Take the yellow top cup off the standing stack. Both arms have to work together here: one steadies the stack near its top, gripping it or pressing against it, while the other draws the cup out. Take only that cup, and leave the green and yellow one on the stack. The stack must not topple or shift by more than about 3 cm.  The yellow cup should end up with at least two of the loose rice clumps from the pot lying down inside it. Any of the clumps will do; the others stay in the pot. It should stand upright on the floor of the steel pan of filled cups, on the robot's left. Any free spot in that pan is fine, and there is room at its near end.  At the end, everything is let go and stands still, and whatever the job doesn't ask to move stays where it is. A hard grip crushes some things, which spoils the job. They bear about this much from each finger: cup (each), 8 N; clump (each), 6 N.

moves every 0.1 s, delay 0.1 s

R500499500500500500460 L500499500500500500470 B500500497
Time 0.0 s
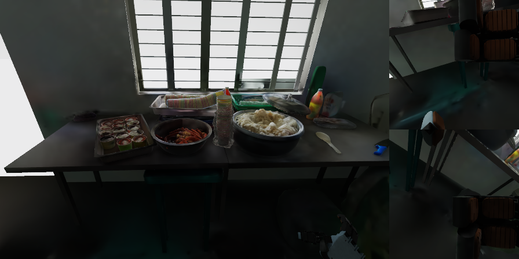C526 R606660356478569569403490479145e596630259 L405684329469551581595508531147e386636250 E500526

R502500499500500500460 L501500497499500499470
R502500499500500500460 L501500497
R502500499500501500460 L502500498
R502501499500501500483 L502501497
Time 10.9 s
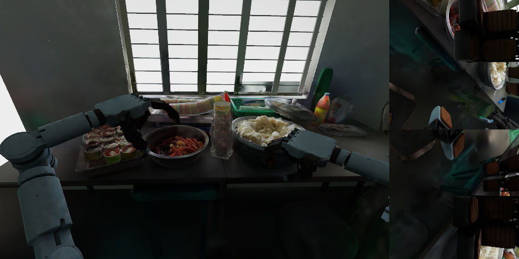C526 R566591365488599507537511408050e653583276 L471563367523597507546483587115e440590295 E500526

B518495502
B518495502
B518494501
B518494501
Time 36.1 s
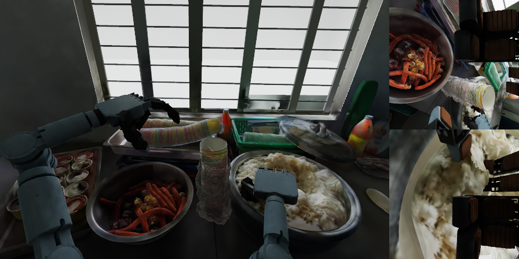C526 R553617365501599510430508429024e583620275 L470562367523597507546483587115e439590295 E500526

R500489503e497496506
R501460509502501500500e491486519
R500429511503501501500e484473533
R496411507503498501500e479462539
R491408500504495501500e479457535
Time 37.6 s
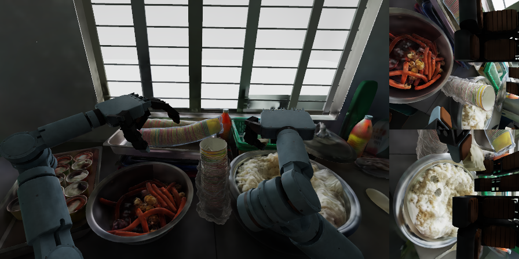C526 R547567368502598519436516425024e572598294 L470562367523597507546483587115e439590295 E500526

R444493533511489495500e496489505
R444500532510488494500e496488505
R454506526507489494500e497491504
R474507515503494495500e498494502
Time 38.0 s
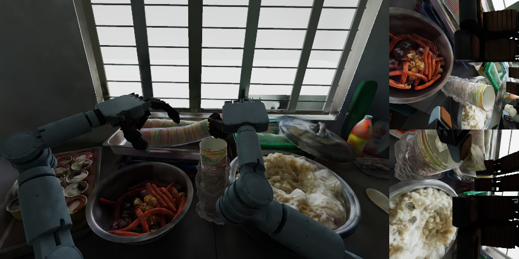C526 R521566383503593536454534418024e571594296 L470562367523597507546483587115e439590295 E500526

R491503505e499497501
hold
hold
hold
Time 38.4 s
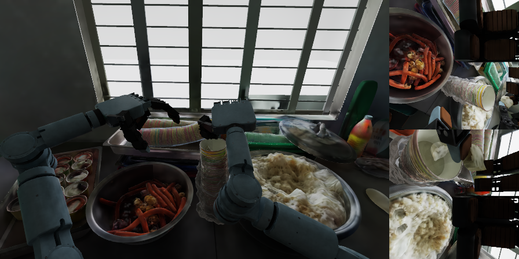C526 R519566384505593537456535418024e570593296 L470562367523597507546483587115e439590295 E500526

hold
R500509500e501506498
R499526500e503516493
R499530500e504517491
R501516500e502509496
R501504500
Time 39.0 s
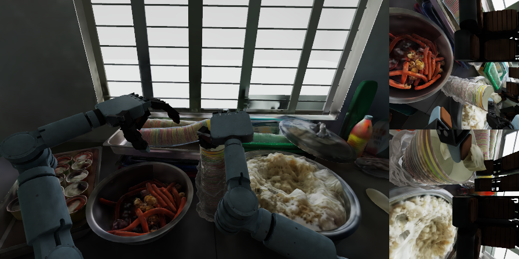C526 R519575384504593537456535418024e571597294 L470562367523597507546483587115e439590295 E500526

hold
hold
hold
R500501500500500500512
R500502500500500500512
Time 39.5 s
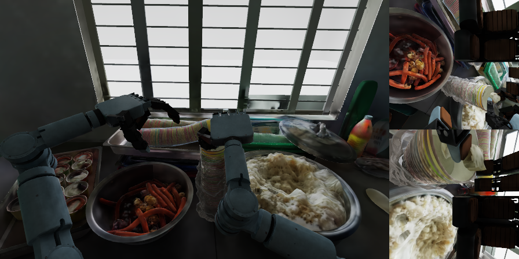C526 R519575384504593537456535418027e571597294 L470562367523597507546483587115e439590295 E500526

R500501500500500500506
hold
hold
hold
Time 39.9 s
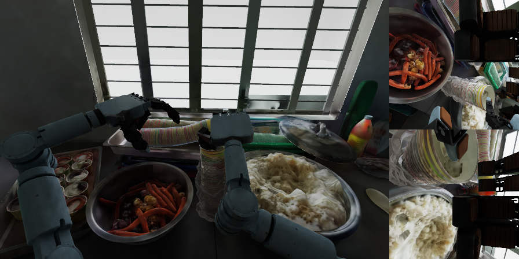C526 R519575384504593537455535418034e572597295 L470562367523597507546483587115e439590295 E500526

R504499501498499504500e504501502
R513492505494497512500e512500506
R523481508492494520500e520498510
R527468505492491525500e525497511
R528459500494489525500e525496511
